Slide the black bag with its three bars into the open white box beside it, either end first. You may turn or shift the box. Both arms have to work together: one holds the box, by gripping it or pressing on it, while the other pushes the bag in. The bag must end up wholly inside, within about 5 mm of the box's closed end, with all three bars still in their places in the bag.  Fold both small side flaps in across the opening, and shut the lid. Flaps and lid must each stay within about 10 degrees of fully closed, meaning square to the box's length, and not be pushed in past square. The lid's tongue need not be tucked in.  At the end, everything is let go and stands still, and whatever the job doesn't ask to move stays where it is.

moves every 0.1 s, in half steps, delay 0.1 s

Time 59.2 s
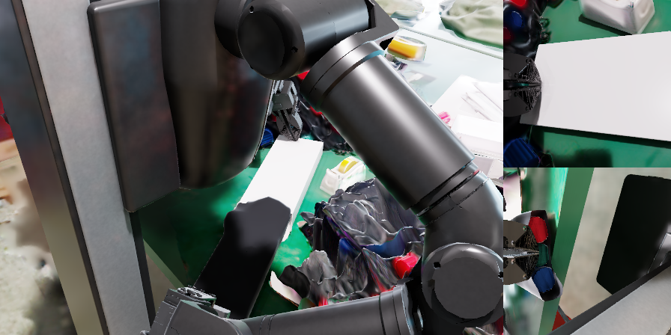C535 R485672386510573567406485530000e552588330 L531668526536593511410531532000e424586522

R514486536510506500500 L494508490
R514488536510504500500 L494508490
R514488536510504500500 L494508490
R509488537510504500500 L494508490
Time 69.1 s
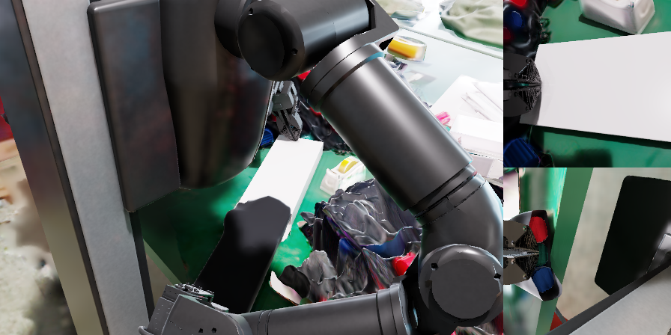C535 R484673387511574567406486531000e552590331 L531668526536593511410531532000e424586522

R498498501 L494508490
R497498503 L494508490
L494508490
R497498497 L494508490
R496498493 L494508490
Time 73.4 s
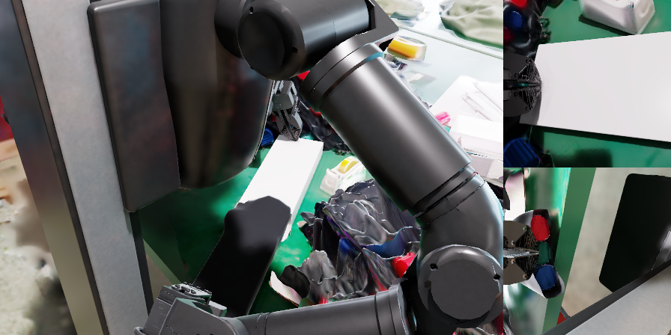C535 R484671387511572568406484532000e552590331 L531668526536593511410531532000e424586522

R508492525506504500500 L494508490
R508492527506502500500 L494508490
R508492527506502500500 L494508490
R508492525506502501500 L494508490
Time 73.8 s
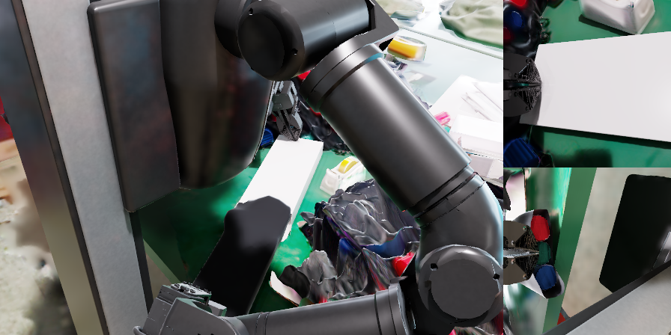C535 R484671387511572568406485532000e552590332 L531668526536593511410531532000e424586522

R508492525506502501500 L494508490
R508492525508502500500 L494508490
R508492525508504500500 L494508490
R508492525506504500500 L494508490
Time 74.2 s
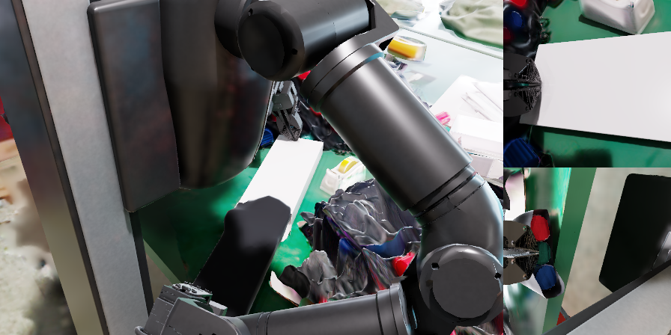C535 R484671387511572568406484532000e552590332 L531668526536593511410531532000e424586522

R508492527506502500500 L494508490
R508492527506502500500 L494508490
R508492525506502500500 L494508490
R510492527506502500500 L494508490
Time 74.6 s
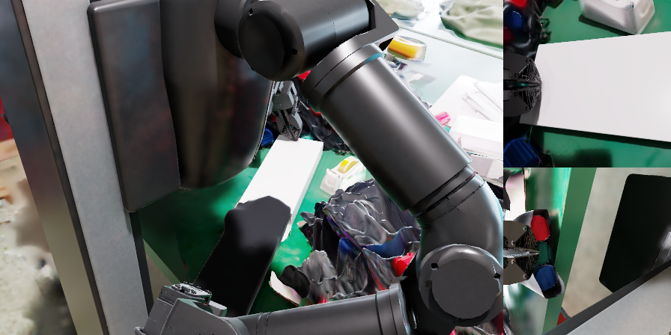C535 R484671387511572568406484532000e552590332 L531668526536593511410531532000e424586522

R514492528506502500500 L494508490
R515492531506504500500 L494508490
R517492531506504500500 L494508490
R517492531508504500500 L494508490
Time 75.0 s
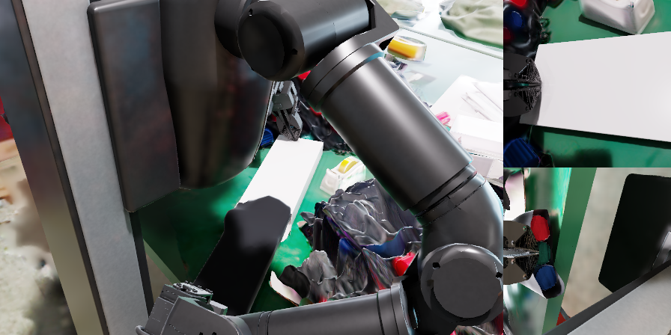C535 R484671387510573568406484532000e552590332 L531668526536593511410531532000e424586522

R517492531508504500500 L494508490
R517492531509504498500 L494508490
R515492531509504498500 L494508490
R515490531509504498500 L494508490
R515490531506504500500 L494508490
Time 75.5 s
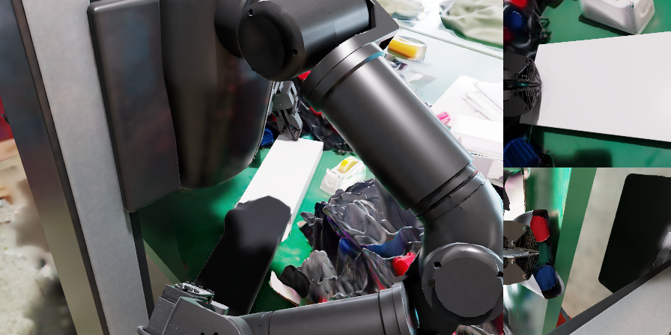C535 R484671387510573568406484531000e553589331 L531668526536593511410531532000e424586522

R513492532506504500500 L494508490
R513492532508504500500 L494508490
R513492532509502498500 L494508490
R513492532509502498500 L494508490
